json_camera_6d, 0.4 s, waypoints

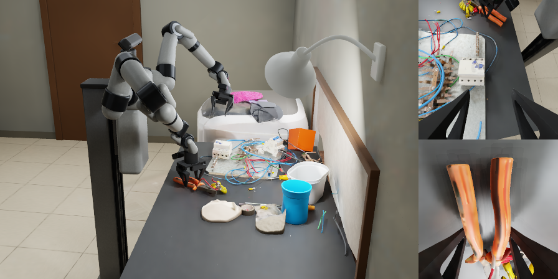R -71 172 1846, 1 94 33, 78 -21 59, 58. L 46 -127 2135, -25 89 -39, -97 -21 15, 59. Camera 803, 0 -94 -34
{"right": {"position": [-0.071, 0.172, 1.846], "rotation": [-0.629, -0.256, 0.734, 0.777, -0.215, 0.591], "gripper": 0.058}, "left": {"position": [0.046, -0.127, 2.135], "rotation": [-0.051, -0.413, -0.909, -0.967, -0.208, 0.149], "gripper": 0.059}}

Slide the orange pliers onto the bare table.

{"right": {"position": [-0.071, 0.171, 1.847], "rotation": [-0.632, -0.256, 0.731, 0.775, -0.218, 0.594], "gripper": 0.072}, "left": {"position": [0.046, -0.127, 2.135], "rotation": [-0.052, -0.412, -0.910, -0.966, -0.209, 0.150], "gripper": 0.060}}
